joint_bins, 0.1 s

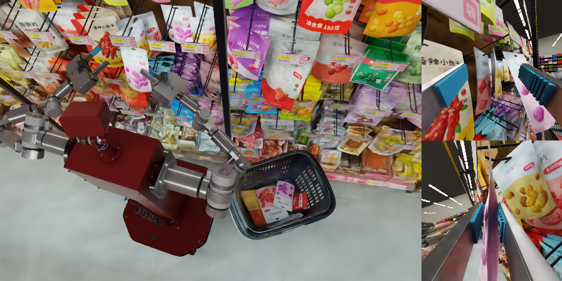R joints 136 -89 30 82 -27 11 -84, 374 87 1073, 27 91 32, 90 -12 -42, 18. L joints 59 20 -37 -125 -75 -28 16, 376 278 1104, 66 -66 37, -69 -72 -6, 74. Torso joints 28. Base. Head 19 26. Camera -217 -477 2044, 35 20 -92, 31 -95 -9

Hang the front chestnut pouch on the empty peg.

129 127 128 126 128 128 128 11 129 126 129 128 130 126 126 255 128 128 128 128 128 128
